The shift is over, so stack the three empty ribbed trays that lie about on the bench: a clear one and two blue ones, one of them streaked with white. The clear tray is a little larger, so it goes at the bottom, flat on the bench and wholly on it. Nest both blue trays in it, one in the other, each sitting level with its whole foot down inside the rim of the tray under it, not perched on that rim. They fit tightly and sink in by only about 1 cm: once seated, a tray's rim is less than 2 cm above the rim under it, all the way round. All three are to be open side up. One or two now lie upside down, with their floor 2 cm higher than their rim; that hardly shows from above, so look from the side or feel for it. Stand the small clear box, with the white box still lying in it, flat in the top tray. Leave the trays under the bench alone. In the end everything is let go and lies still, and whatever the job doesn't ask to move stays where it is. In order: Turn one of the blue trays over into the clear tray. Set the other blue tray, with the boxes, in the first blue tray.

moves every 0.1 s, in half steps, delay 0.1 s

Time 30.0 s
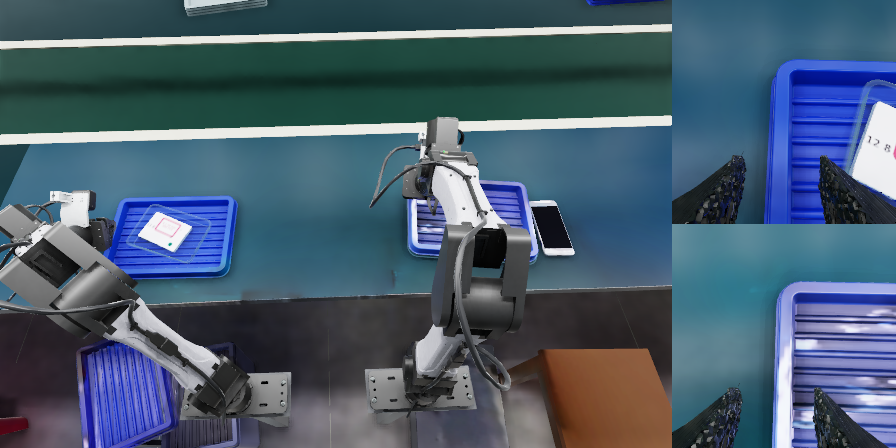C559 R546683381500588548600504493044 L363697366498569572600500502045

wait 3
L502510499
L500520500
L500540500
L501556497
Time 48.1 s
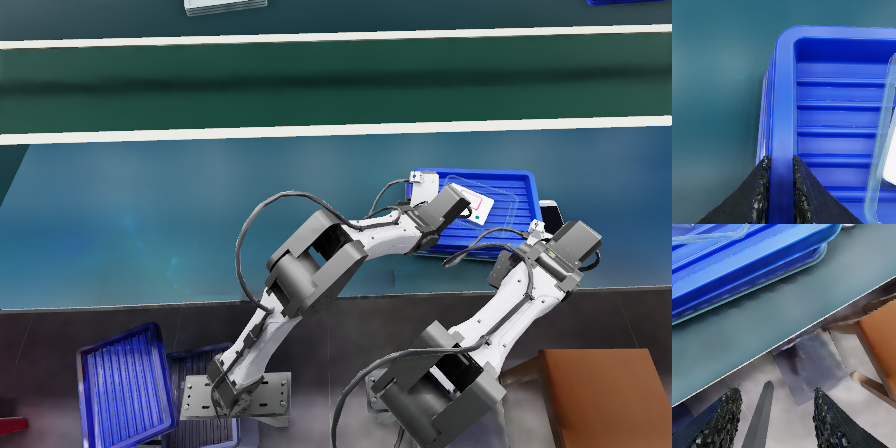C559 R585681325521591537587500450044 L547698380510563577599495491014

L476522484492500512490
L476522486494500511490
L477522488493500510490
L478522490495500509490
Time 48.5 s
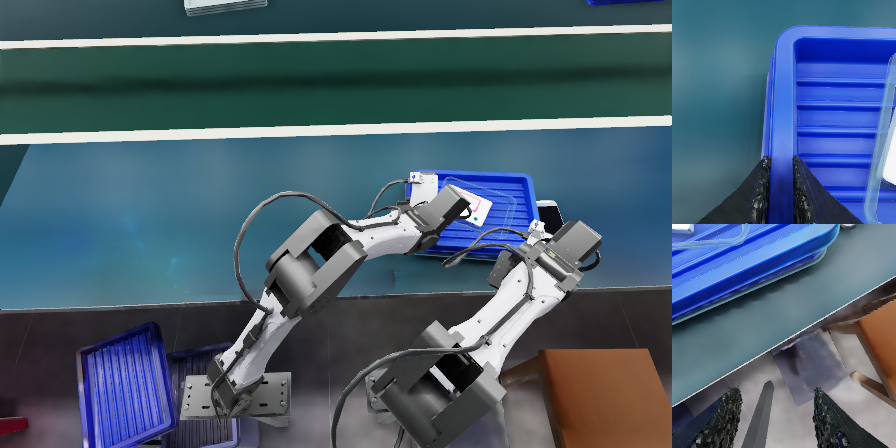C559 R585681325521591537587500450044 L546698379509564576600496491014

L480522489495500509490
L480520489495500509490
L483520490495500509490
L486520493497500508490
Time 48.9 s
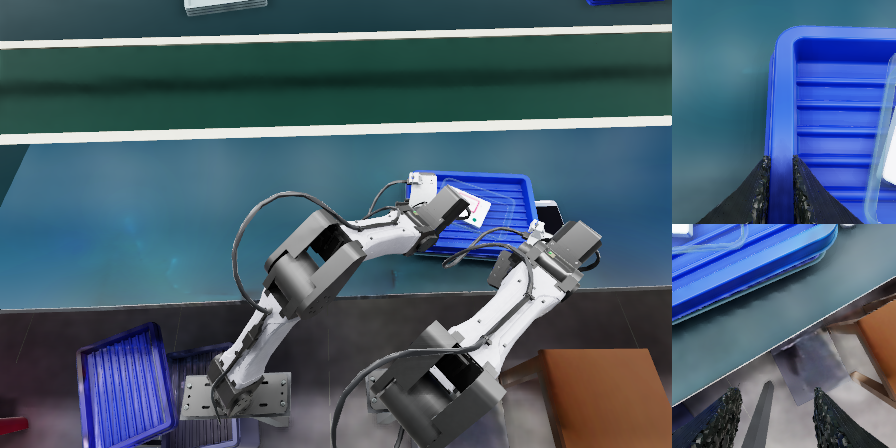C559 R585681325521591537587500450044 L545698379509565576600497491014

L489518494496500506490
L491518495496500506490
L491518495496500506490
L493516494496500506490
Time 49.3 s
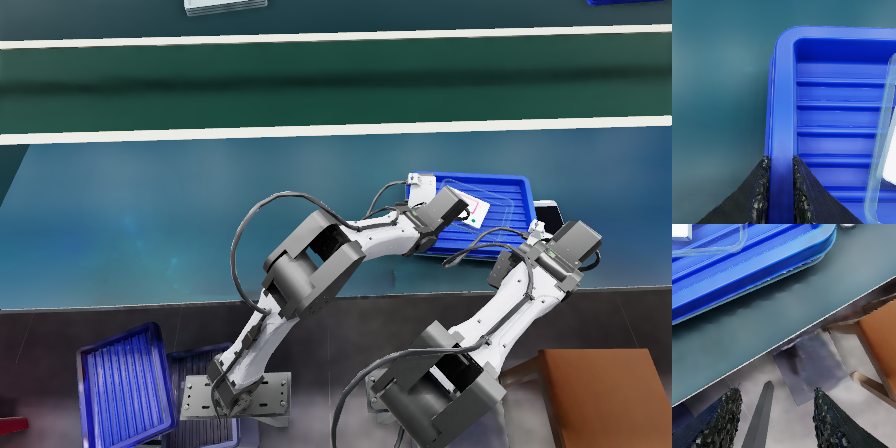C559 R585681325521591537587500450044 L544698378508565576600497491014

L494516496496500506490
L494516496496500506490
L494516496498500505490
L494516496
L494514496
L495514498
L495514498
L495512498
L495512498
L496512500
L496510500
L497510499
L497510499
L497510499
L497510499
L497508499
L499508498
L500508500
L499508498
L498506501
L498506501
L500506500
L499506498
L499506498
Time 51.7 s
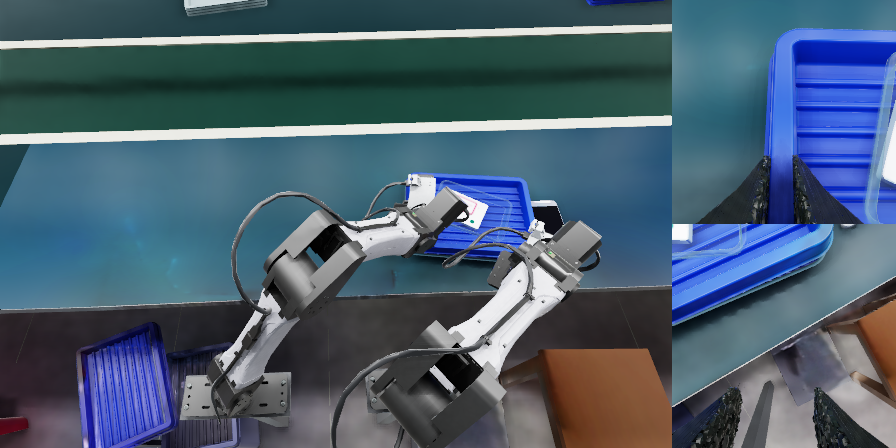C559 R585681325521591537587500450044 L544699378508565576600498491014

L499506498
L501506497
L501506497
L502500499
L502494499
L503480501500500496490
L503466501501500493490
L504450500503500492490
L505434502505500491490
L505422502505500491490
L505408502505500491490
L504404500503500492490
L505400502504500489490
L508404503506500489490
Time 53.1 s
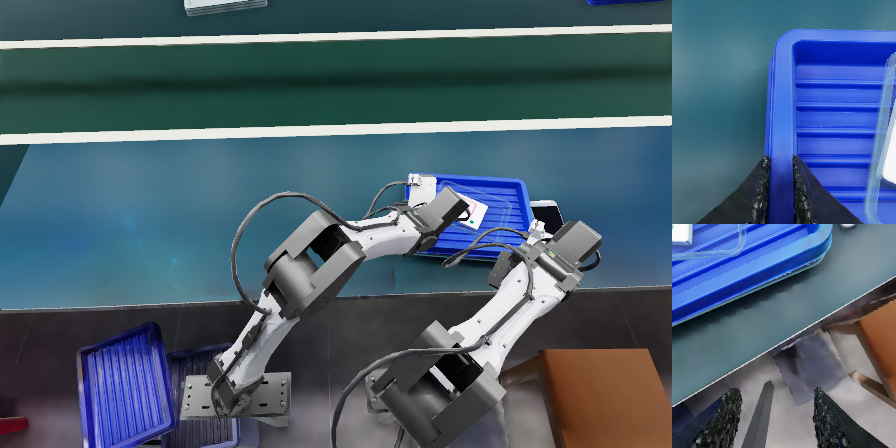C559 R585681325521591537587500450044 L544698378506566575600500491014

L515406504510502487490
L531410506514502483490
L546416506518500481490
L557418510521500478490
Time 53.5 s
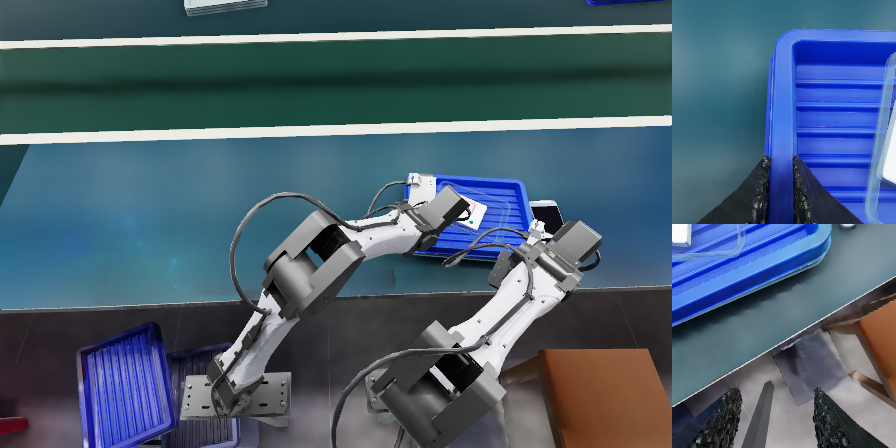C559 R585681325521591537587500450044 L543698378506566575600501492014

L568422510524500476490
L566428510523500477490
L558428514520502476490
L553424516520502476490
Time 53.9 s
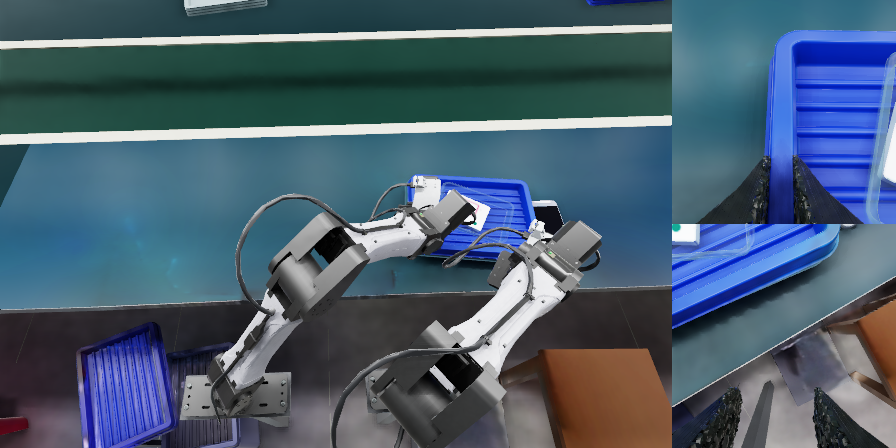C559 R585681325521591537587500450044 L545698377505565576600502492014

L553424516517502475490
L553424516517502475490
L551424517517502475490
L546426515517502475490
